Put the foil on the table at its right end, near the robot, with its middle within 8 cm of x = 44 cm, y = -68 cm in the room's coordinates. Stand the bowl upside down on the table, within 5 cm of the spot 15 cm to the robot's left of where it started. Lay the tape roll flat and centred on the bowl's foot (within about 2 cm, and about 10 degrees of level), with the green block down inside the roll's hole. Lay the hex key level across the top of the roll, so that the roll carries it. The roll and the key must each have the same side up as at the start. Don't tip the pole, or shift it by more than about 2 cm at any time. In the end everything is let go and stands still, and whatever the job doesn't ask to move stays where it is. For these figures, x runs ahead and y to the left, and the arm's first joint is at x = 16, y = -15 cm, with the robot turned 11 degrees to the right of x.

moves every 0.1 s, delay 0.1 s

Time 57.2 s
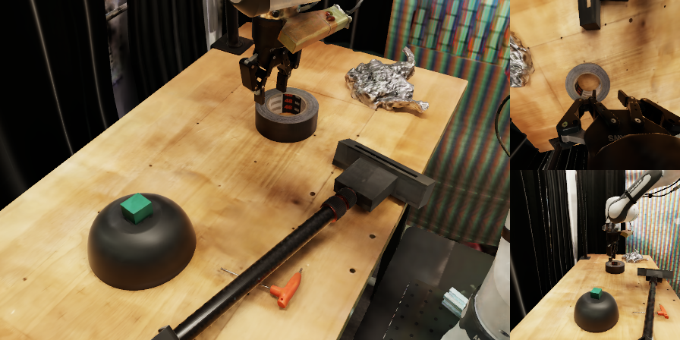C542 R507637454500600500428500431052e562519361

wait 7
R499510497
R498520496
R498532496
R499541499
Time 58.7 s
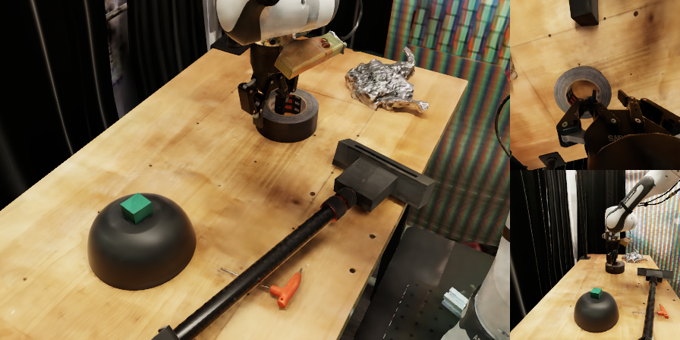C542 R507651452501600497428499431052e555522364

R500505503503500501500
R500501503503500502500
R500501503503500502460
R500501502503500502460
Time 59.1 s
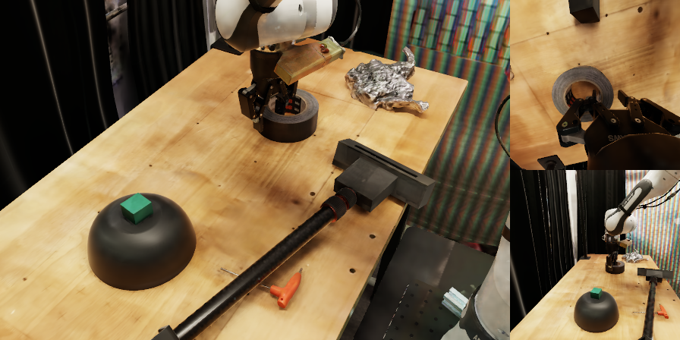C542 R506652453501600498428500431049e553523364

R500501500502500501460
R500500498501500501460
R500499498500500501468
R500499498500500500473
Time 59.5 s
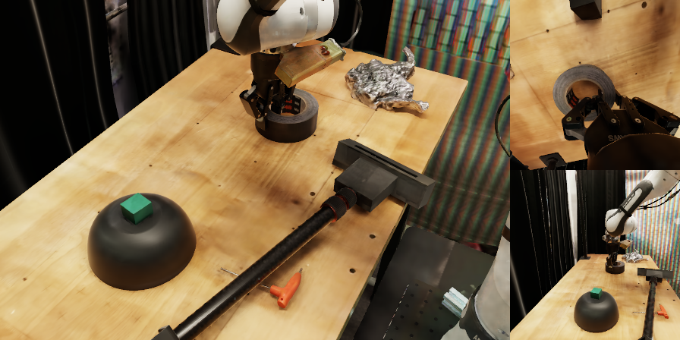C542 R507652454500600500428500431027e553523364

R500499498500500500473
R500499498500500500473
R500499498
R500499498
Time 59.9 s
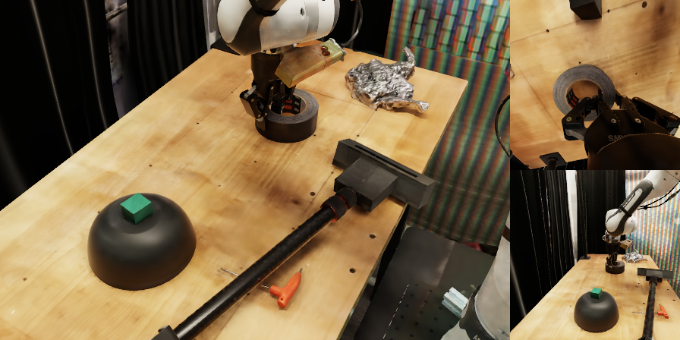C542 R507652453500600500428500431027e554523364

hold
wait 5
R498488498
R497476496
R484465481500503500490
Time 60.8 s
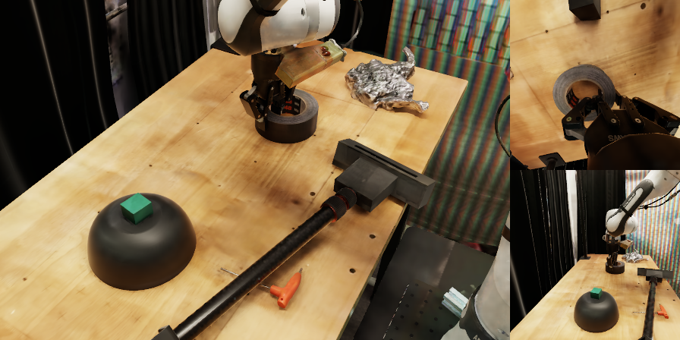C542 R506651453500600500428500430027e555522363

R472458466499506500490
R461458451499508500490
R455462441499509500490
R454466438500510499490
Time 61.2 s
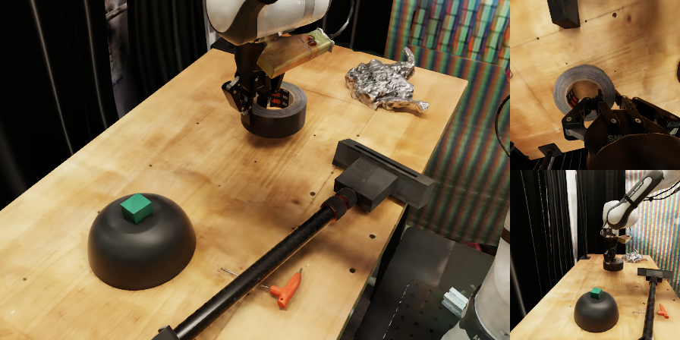C542 R495640441499600500424499434027e561519358

R456469438500511499490
R457470440500511499490
R458470442500511498490
R458470443500511498490
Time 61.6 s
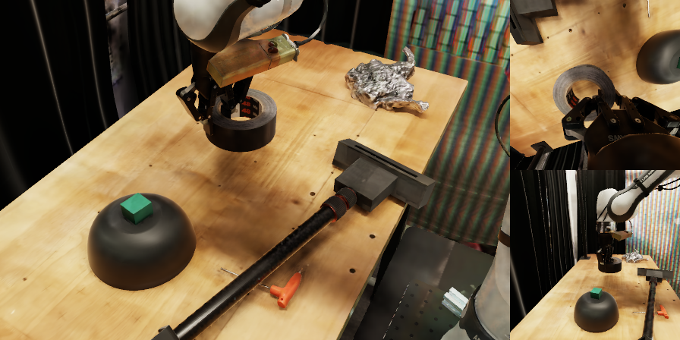C542 R479632421498600500419499442027e566516353

R456469445500511498490
R454468446500512498490
R453468448500512497490
R453470449500511497490
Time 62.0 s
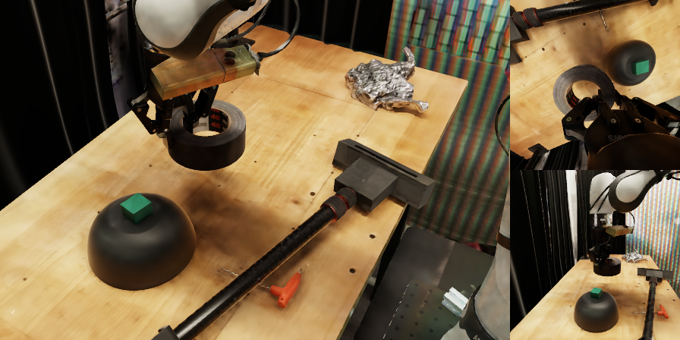C542 R465624402497600499414497450027e567516349

R452471450501511497490
R453480453501511497490
R454489456501510496490
R460507465501509496490
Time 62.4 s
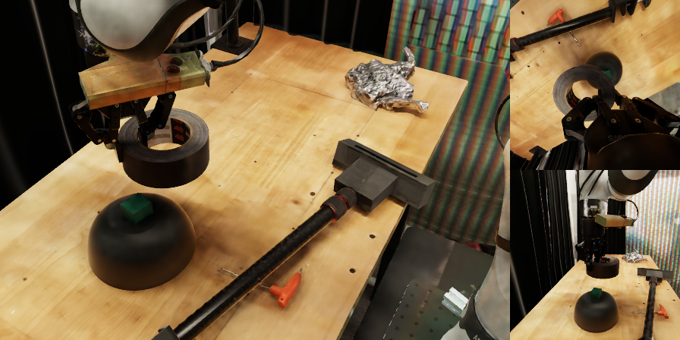C542 R452616385496600499410496458027e564516347

R464521472501508496490
R474530485500506496490
R480532494500505497490
R484523500500504498490
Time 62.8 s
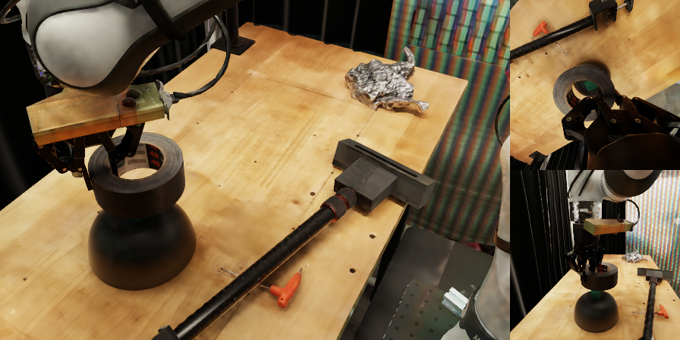C542 R446622377499600500408499462027e558518345

R487513502500503499490
R488505501
R489501501
R490500501
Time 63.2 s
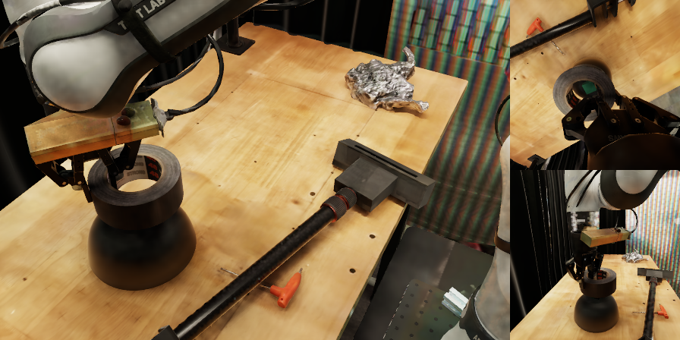C542 R445625377500600501407500462027e554519345

R490501501
R492502500
R494503500
R497503500
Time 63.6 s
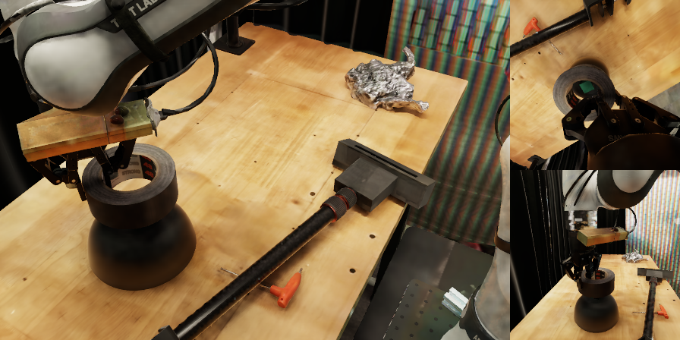C542 R443625377499600500407499464027e553519345

hold
hold
R503498500
R504498500
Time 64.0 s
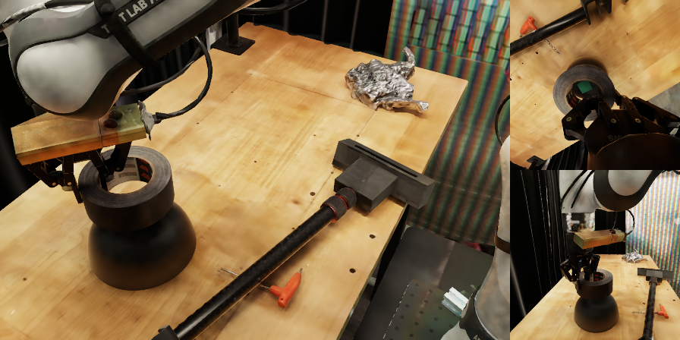C542 R442626378500600500407500464027e552520345

R504498500
R503498499
R502498499
R502498499
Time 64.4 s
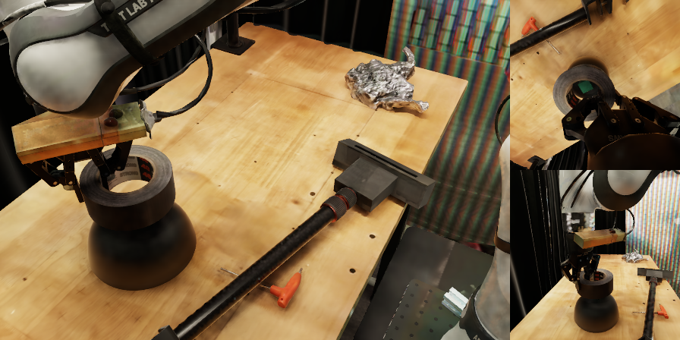C542 R442626378500600500407500464027e552520345

R502498499
R501504499
R501509499
R501515499
R500521500
R499524500
R497526501
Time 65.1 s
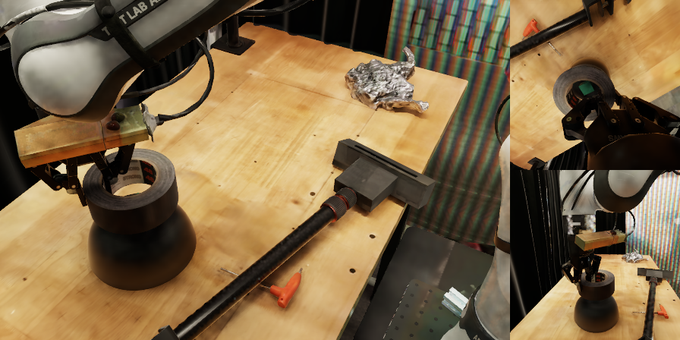C542 R443628377502600500407501465027e551520345

R496521501
R496515501
R495510501
R495507501
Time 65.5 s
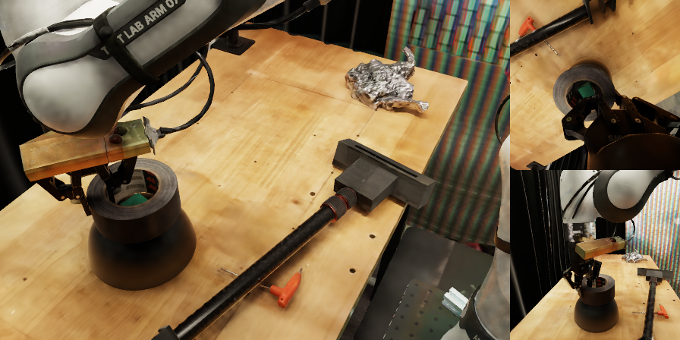C542 R443632377502600500406502465027e549521345

R497506501
R498504500
R499502500
hold
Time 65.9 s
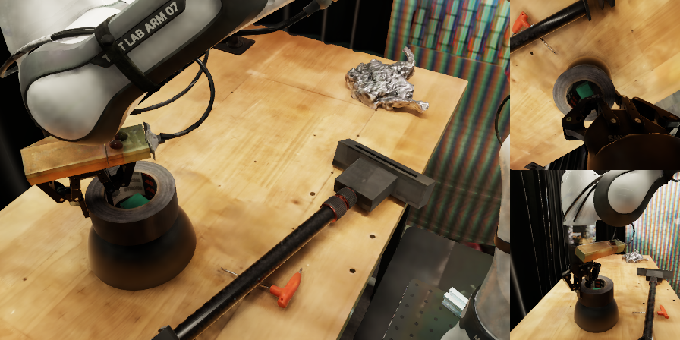C542 R442633377500600500406500465027e549521345

hold
hold
hold
hold
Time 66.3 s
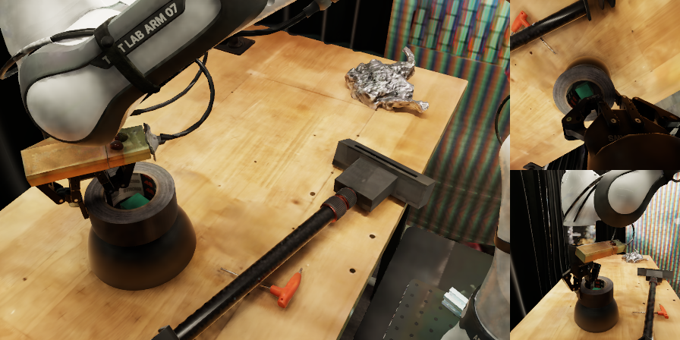C542 R442633377500600500407500464027e549521345

R500500501500500500518
R500500501500500500518
R500499501500501500518
R501499501500501500511
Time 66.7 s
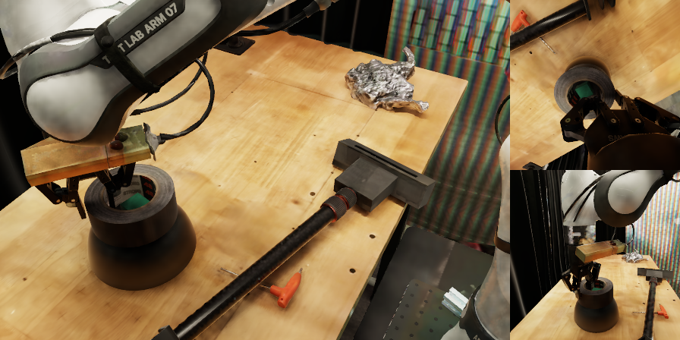C542 R442633377500600500407500464042e549521345

hold
hold
R501501499
R501501499
R501501499
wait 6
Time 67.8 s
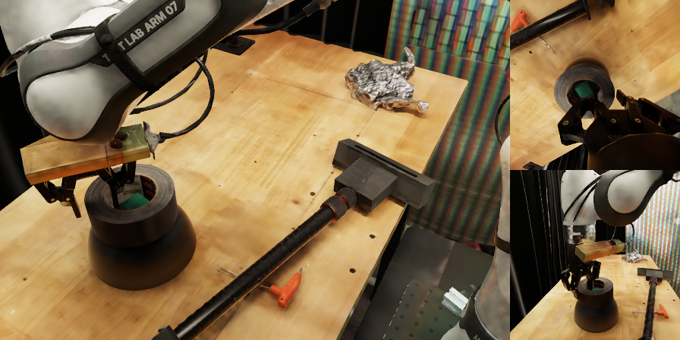C542 R442633377500600500407500464045e549521345

hold
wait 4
R501487500
R501474500
R507451499500502500500
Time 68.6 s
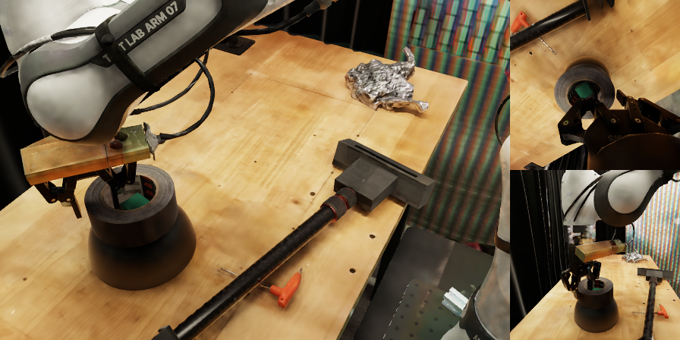C542 R442632377499600500406500465045e551520345

R513433498500504499500
R538446494500512499500
R560466489501520499500
R579494485501525499494
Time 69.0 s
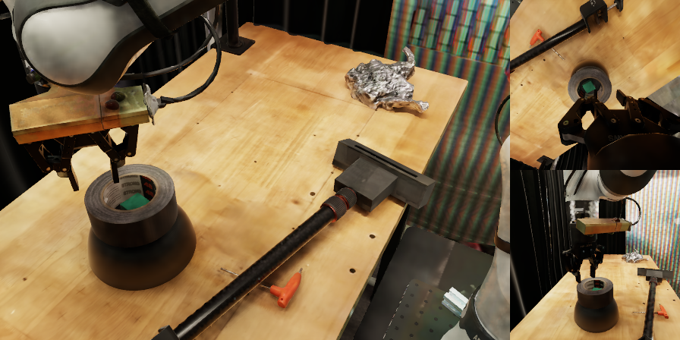C542 R448616376499600499403499476045e562517345

R590513481501527499494
R593521480501528500493
R592523481502529502500
R590522482502529503495
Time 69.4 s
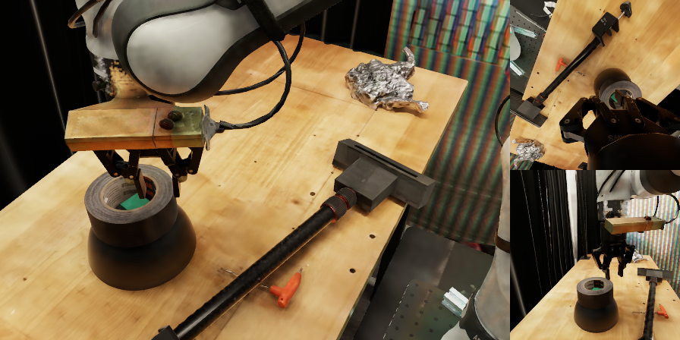C542 R474621370504600499400504505036e582514344

R589521482502529504500
R584523483502528504495
R580526485502526504500
R566534488502522505500
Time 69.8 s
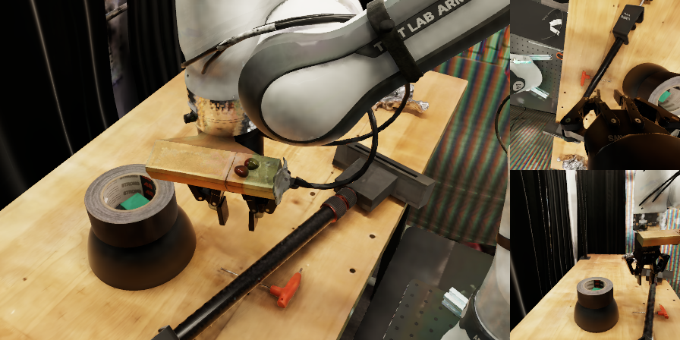C542 R499629364504600498406505535030e603516340

R553540491502518505500
R534539495502512504500
R519535498502507503500
R506521501502503503500
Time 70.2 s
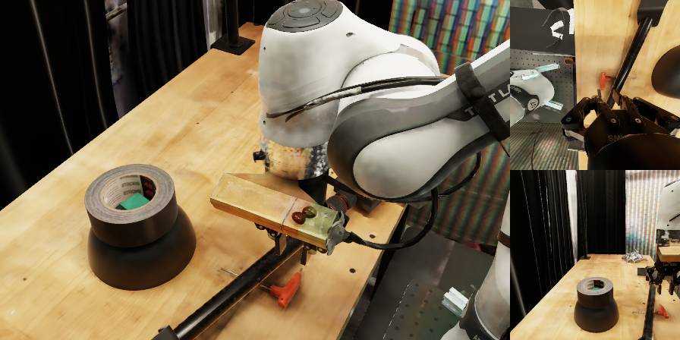C542 R513642360502600498413503549030e614520336

R499510503502501502500
R496502504
R494499504
R494499505
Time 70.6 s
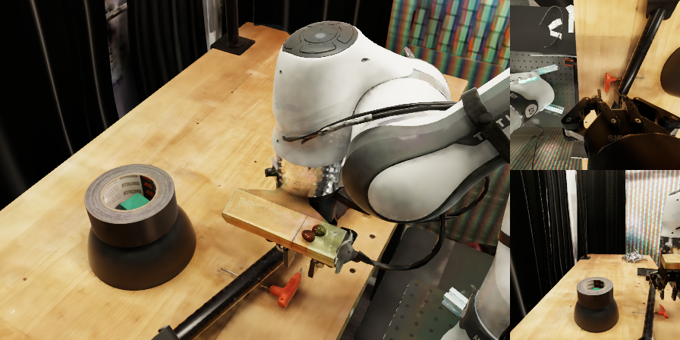C542 R515644360501600499413502550030e615520335

R495499505
R496500504
R497500503
R498500502
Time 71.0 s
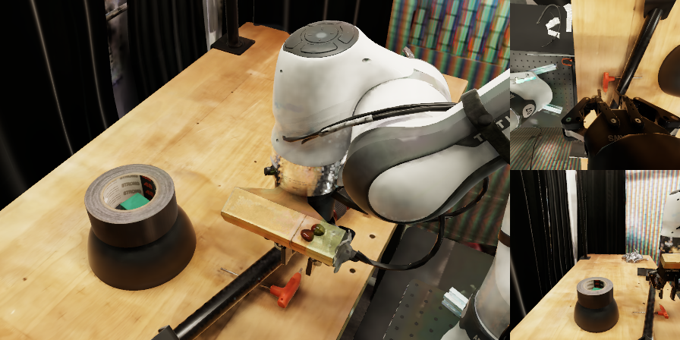C542 R514644361500600500413500550030e614520335

hold
hold
hold
hold
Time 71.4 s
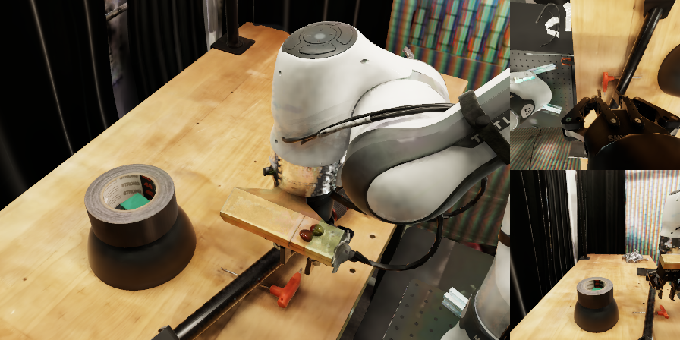C542 R513644361500600500413500550030e613519335

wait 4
R501510499500501500500
R501520499500502500500
R501529499
R502534499
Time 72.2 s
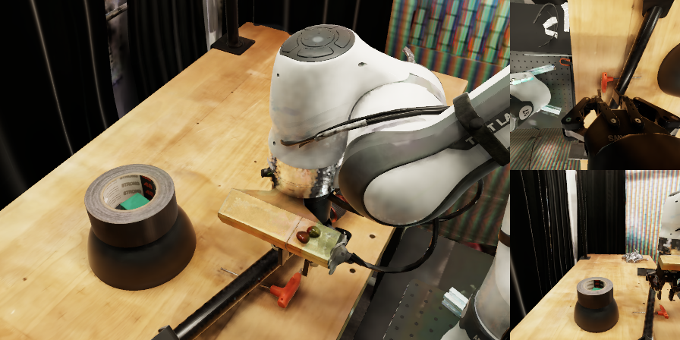C542 R513647361500600500414500551030e610518336

R502533499
R502530499
R502521499
R502513499
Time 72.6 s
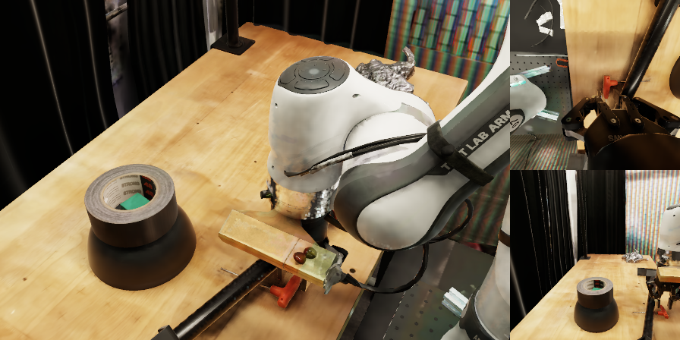C542 R513656361500600500414501551030e601515338

R502506499
R501502499
R501501499500500501470
R501501499500500501470
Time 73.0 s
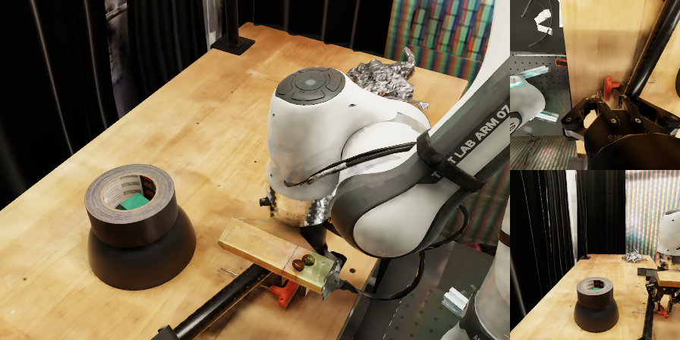C542 R513657361501600500414501551027e598515338

R502501499500500501473
R502501499500500501482
R502500499500500500485
R502500499500500500485
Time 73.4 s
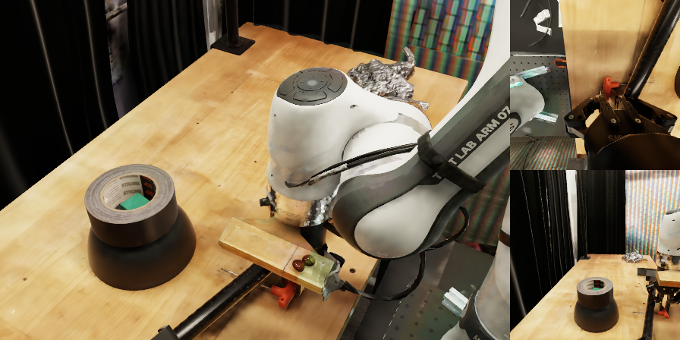C542 R513657361500600500414500551016e598515338

R502500499500500500485
R502500499
R502500499
R503501499
R503501499
R503501499
R503502499
R504502499
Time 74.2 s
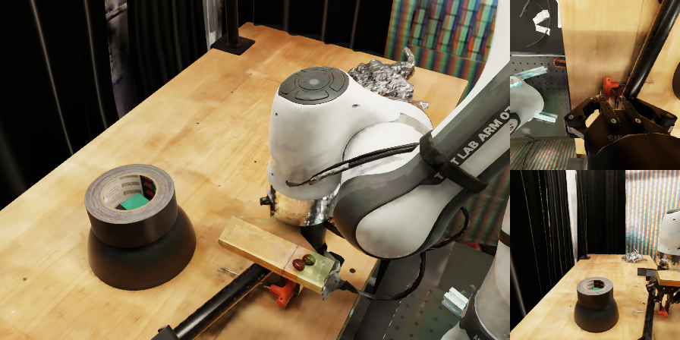C542 R513657361499600500414500551015e599515338

R504502499
R503502499
R503502499
R503502499
R503502499
R502501499
R502501499
R502501500
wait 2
R499499497500493500490
R497496494500486500490
R496496491500475500490
R495496488499467500490
R495497486499462500490
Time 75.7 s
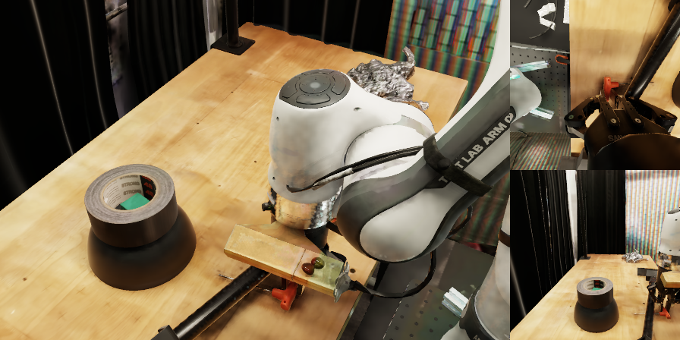C542 R513657360500600501406499535015e599515339

R494497487499461500490
R494497487499460500490
R493497487498460500490
R493497488498459500490
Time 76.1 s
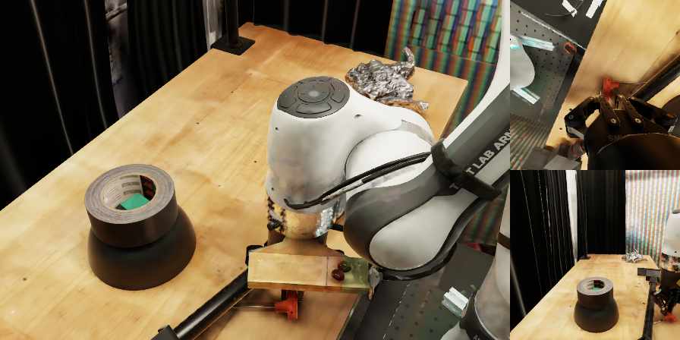C542 R512657356500600501400500497015e600515341

R492496488498459500490
R491496490499464500490
R491496491499468500490
R491484494499478500490
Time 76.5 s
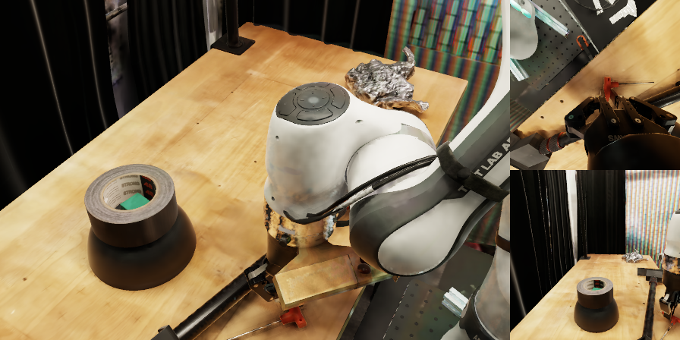C542 R511657353500600501407501462015e601515343

R492472496499486500490
R490449499499492501490
R485427501499495503490
R473411507498496505490
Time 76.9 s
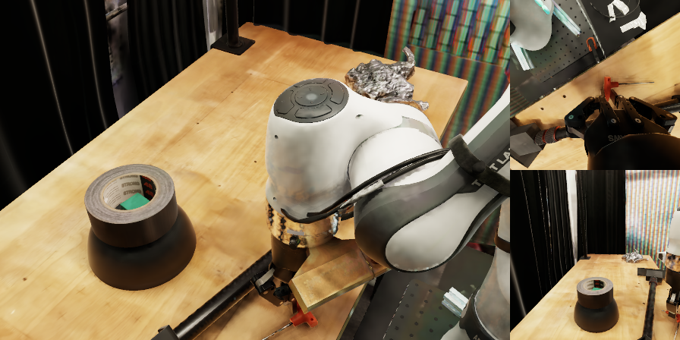C542 R514651353505600501411505454015e608517343

R465404512498497505490
R451415522498497505490
R440428531497497504490
R431447541497498502490
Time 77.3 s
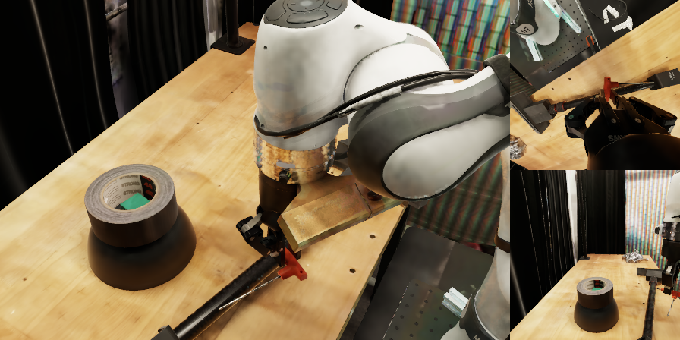C542 R506629358500600502412501453015e616521344

R424461549497498500490
R419470555498498498490
R416475557498498497490
R416480556499498498490
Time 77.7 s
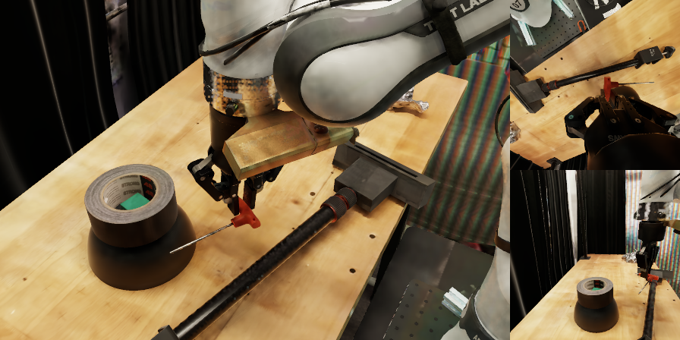C542 R490620371498600501412499453015e603516345

R419483554
R428493547
R436501542
R448510532
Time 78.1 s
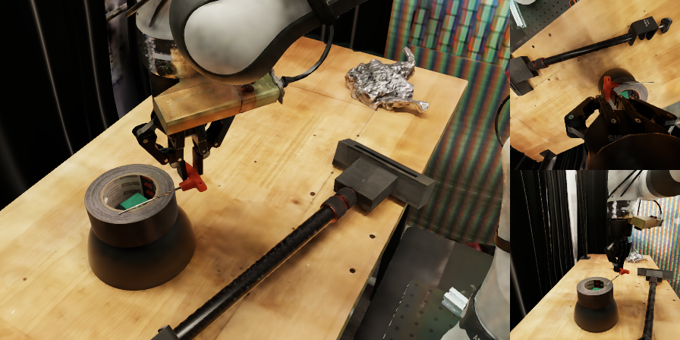C542 R473619383500600500412500453015e583514347

R457514525
R465514518
R470511514500498503490
R474503511500498503490
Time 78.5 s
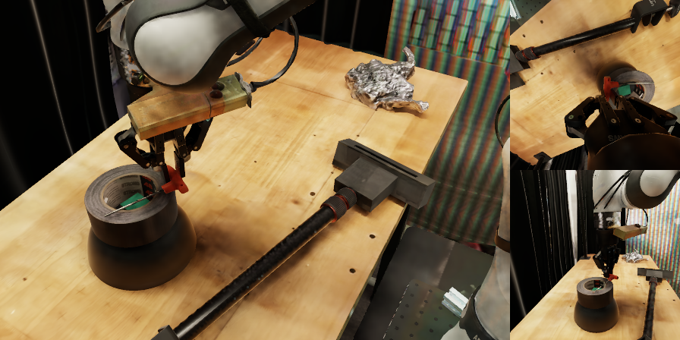C542 R469627387503600500412503453015e572515347

R476496510500498504490
R477495509500498504490
R477495509500498504490
R477495509500498504490
R477495509500498504490
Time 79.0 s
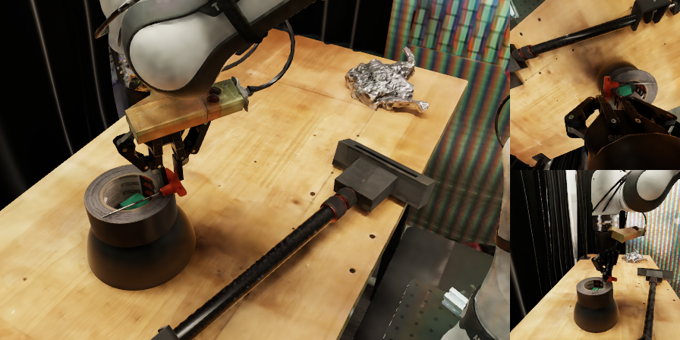C542 R468627387503600499412502453015e569515347

R480495508500498503490
R485496506
R489496504
R493496502
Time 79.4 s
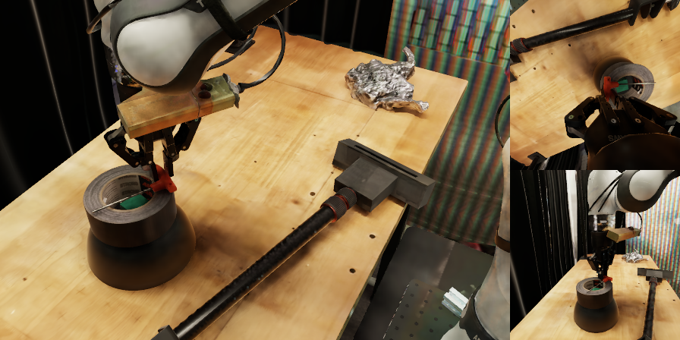C542 R464627390501600499413500451015e567515348

R496496500
R499496499
R500497498
R502498498
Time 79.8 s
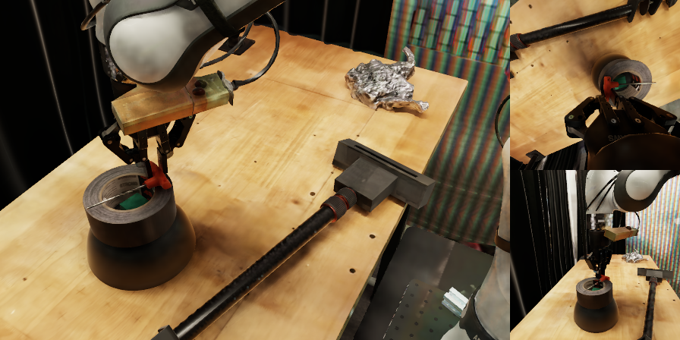C542 R462626390500600500413500451015e566516348

R502499498
R503499498
R503499498
R503499499
R503499499
R503499499
R503499498
R503499498
R503500498
R503500498
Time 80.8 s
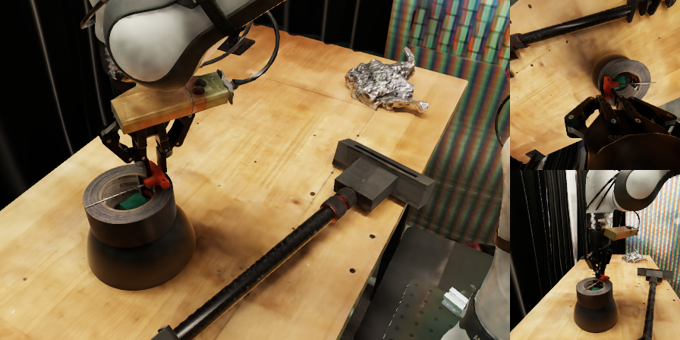C542 R462626390500600500413500451015e566516348

R502501499
hold
hold
hold
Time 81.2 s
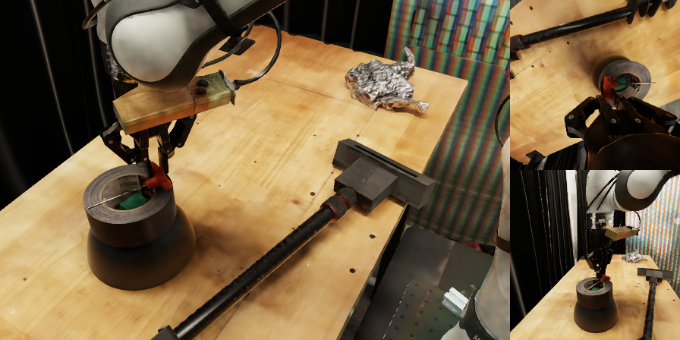C542 R463626390500600499413500451015e567515348

hold
R500500500501500500519
R500500500501500500519
R500501500501500500518
R500501500501500500511
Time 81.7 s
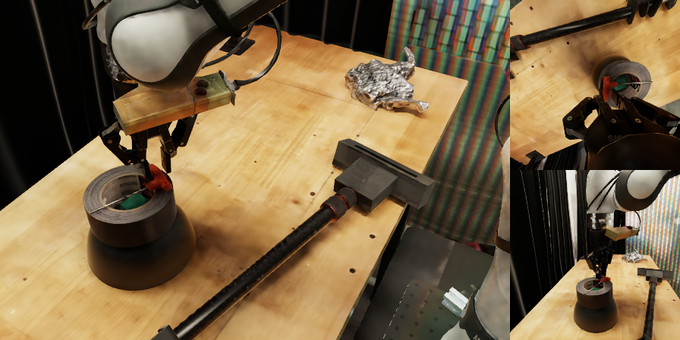C542 R463626389500600499413500451031e567515348

R500491501
R500481501
R500468501501501500508
R499458502501501500508
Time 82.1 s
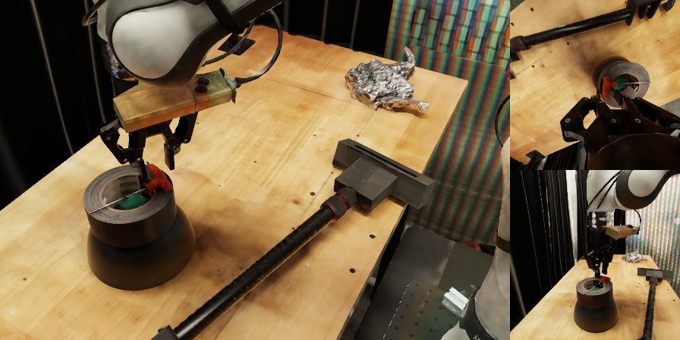C542 R463623389500600499413499451037e569515348

R498452502501501500531
R498449503501501499526
R498456503502501499535
R498464504502501499527
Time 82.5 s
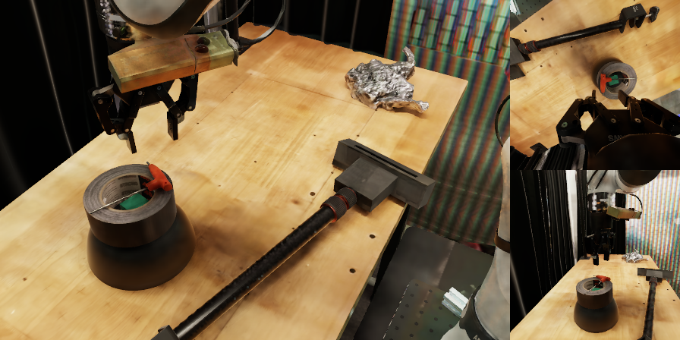C542 R463609389499600498413498450061e574514347

R497479504503502498519
R497490504503502498511
R497497504503502498500
R497500504502502498500
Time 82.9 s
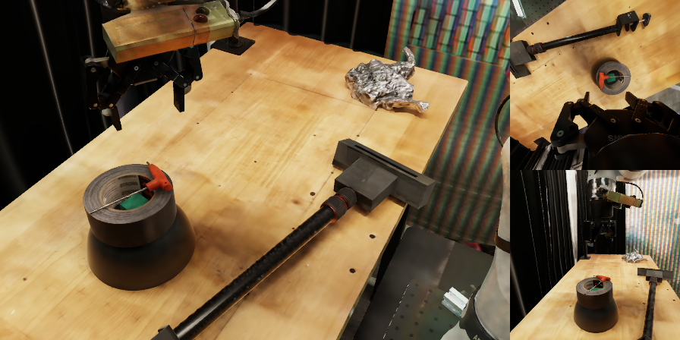C542 R463603389499600498413498450080e576514347

R497500505502502498500
R497500505502502498500
R496500505
R496501504
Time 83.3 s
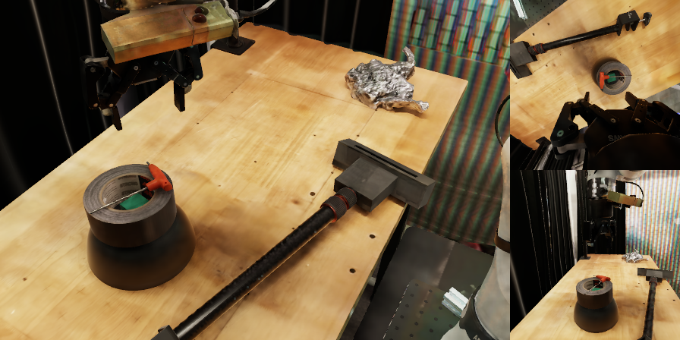C542 R463603389499600499413499451080e575514347

R497501504
R499501503
R500501502
hold
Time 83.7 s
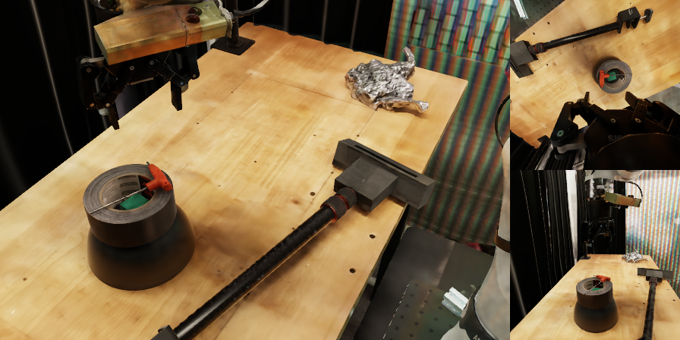C542 R462604390501600500412500452080e573514347

hold
hold
hold
hold
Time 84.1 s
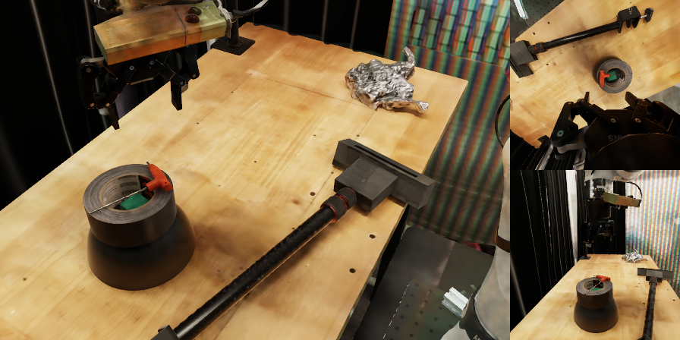C542 R462604390501600500412500452080e573514347

hold
hold
hold
hold
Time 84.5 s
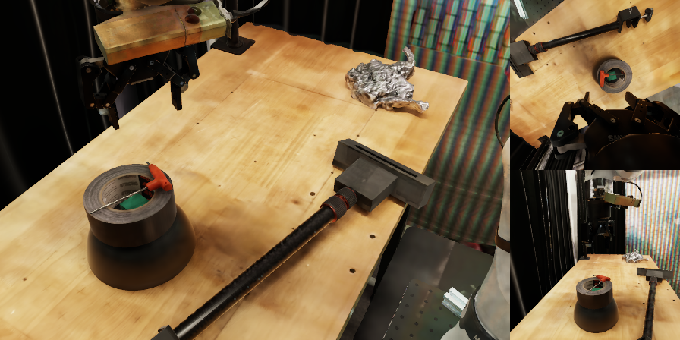C542 R462604390501600500412500452080e573514347

hold
hold
hold
hold
